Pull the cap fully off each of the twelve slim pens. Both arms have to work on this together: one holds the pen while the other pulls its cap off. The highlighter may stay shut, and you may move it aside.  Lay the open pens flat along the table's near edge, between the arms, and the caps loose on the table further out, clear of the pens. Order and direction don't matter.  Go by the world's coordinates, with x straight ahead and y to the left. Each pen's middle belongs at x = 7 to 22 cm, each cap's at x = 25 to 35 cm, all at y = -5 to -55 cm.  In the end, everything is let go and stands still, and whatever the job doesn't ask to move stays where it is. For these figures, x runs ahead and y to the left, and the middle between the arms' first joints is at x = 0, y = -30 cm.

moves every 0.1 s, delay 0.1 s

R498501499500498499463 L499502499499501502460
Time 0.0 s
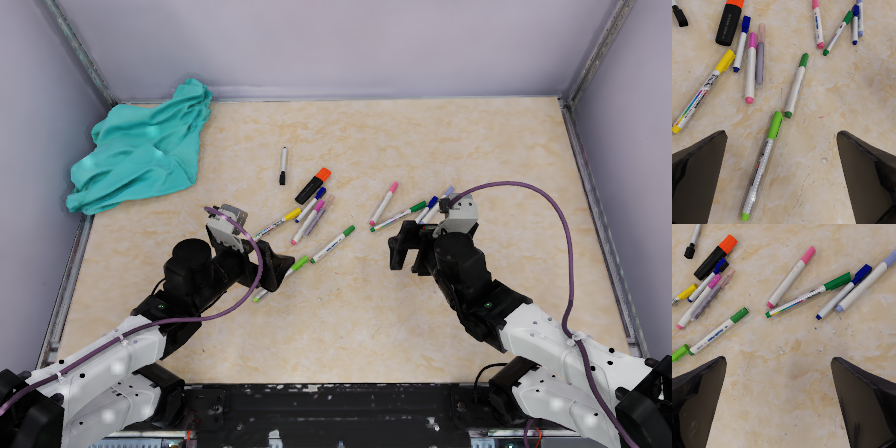C560 R533711366474538589594529515087 L467712362556531576582472451087

R496502498501495498463 L499505498499502503460
R489505495502488494473 L497511495497506508460
R484508492503482491500 L497515493497509512481
R475511488505472487500 L495524489494514519486
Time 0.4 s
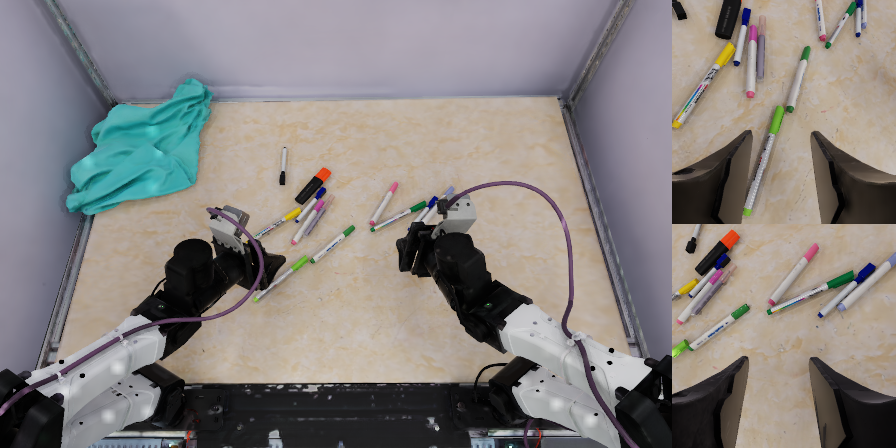C560 R532712366471539588594527519051 L466715361556535575583474450040

R468511486508465484500 L493528488493518524495
R462510484509459483500 L493524487492521526500
R459509482511456482500 L492519485492522527500
R456508481511454482500 L492519485492520525500
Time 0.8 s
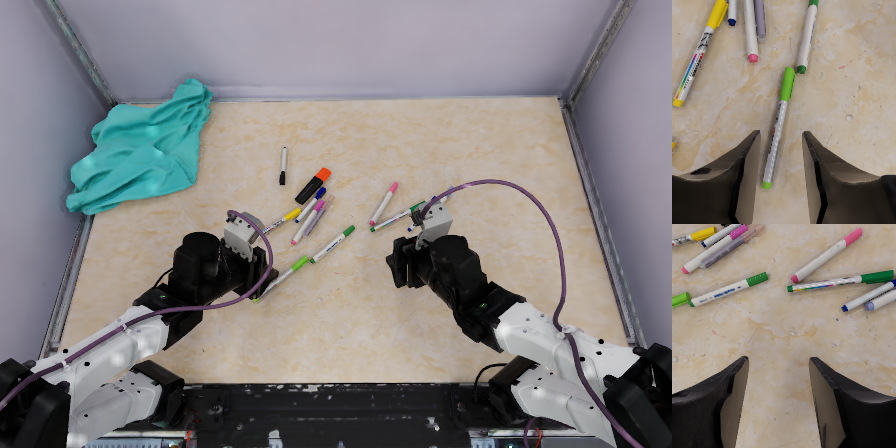C560 R525718361453544577588513546051 L464723358556553563579487440031

R455506481512452483500 L492521486493518522500
R454502482513452484500 L494524487494515517500
R453497484514452485500 L496523490495512512500
R454490483513452485500 L500511495498508506500
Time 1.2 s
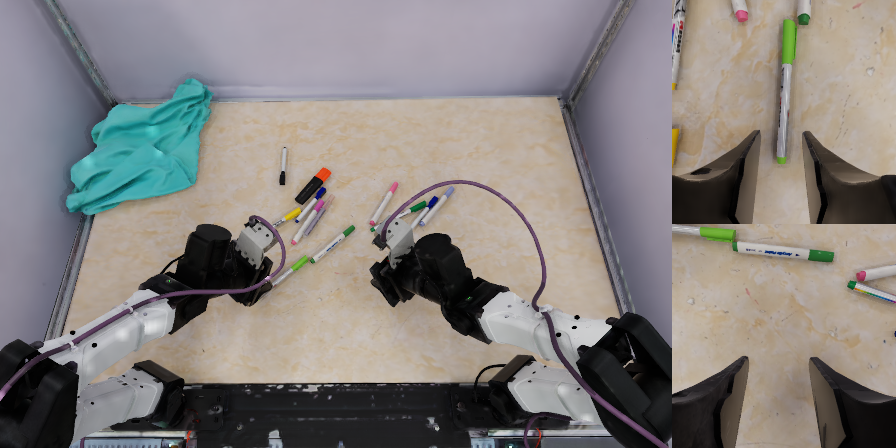C560 R515725355434552554562497578051 L461731354551570550572498430031

R456489481512452485500 L503503499500506502500
R464493482509458486500 L504498500501504500500
R470501481508463487500 L505497500501503499500
R481513482505472489500 L505496500501503499500
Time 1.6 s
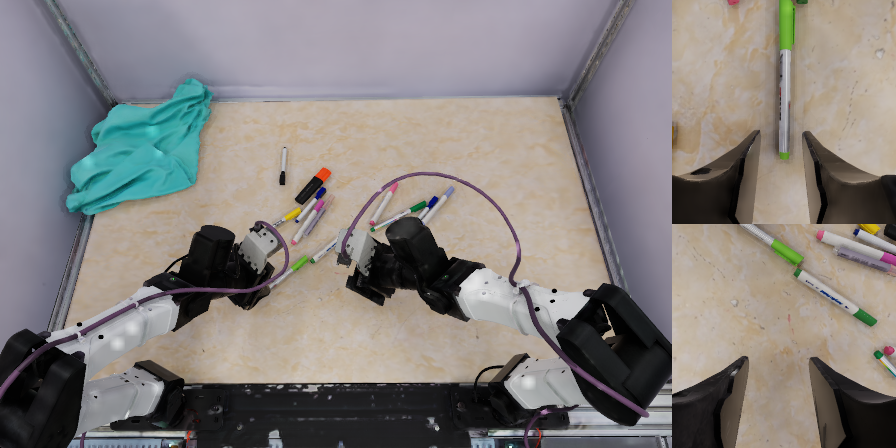C560 R503723352425558530524482595051 L460733353550572548569500428031

R487519485503478492500 L505497500
R491511491502486496500 L504497500
R491501496502491500500 L504497500
R491493498502493502500 L503497500
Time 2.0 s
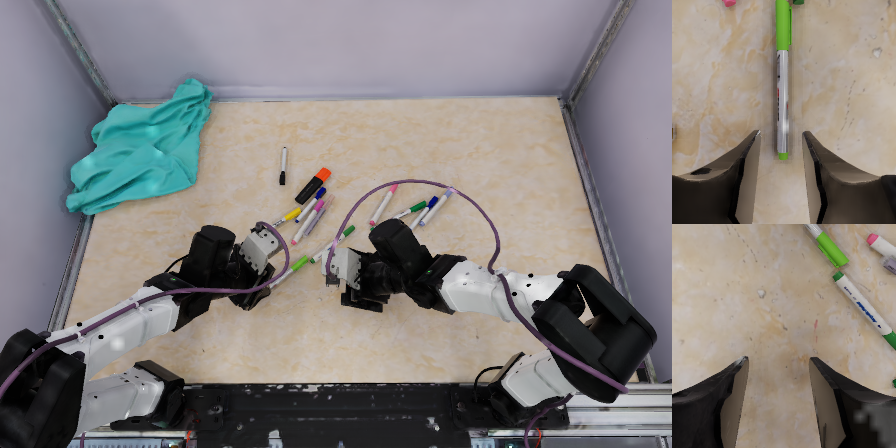C560 R501729348427566518505480598051 L460733353551572547568500427031

R491491498502495503500 L502497501
R491491499502495503500 L501497502
R491491499502496503500 L501497502
R492492499502496503500 L500497502
